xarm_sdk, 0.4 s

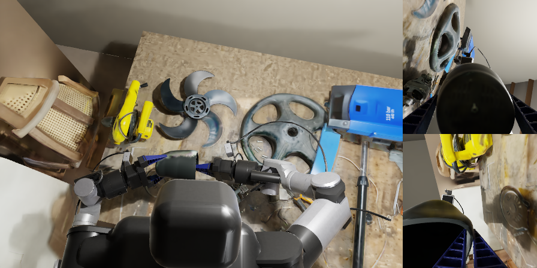R 318 -6 152, 20 95 -24, -15 -21 -97, 11. L 312 94 200, 47 -88 -10, 35 8 93, 94. Camera 25 -28 1323, 34 0 -94, 4 -100 1
right.set_servo_cartesian([317.9, -6.3, 152.1, -103.9, 5.6, -13.5])
right.set_gripper_position(86)
left.set_servo_cartesian([312.4, 93.8, 199.7, 96.3, 20.0, 30.4])
left.set_gripper_position(777)

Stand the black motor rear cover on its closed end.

right.set_servo_cartesian([318.0, -7.3, 150.1, -104.4, 5.6, -13.8])
right.set_gripper_position(0)
left.set_servo_cartesian([312.4, 92.7, 201.1, 96.3, 20.0, 30.4])
left.set_gripper_position(850)
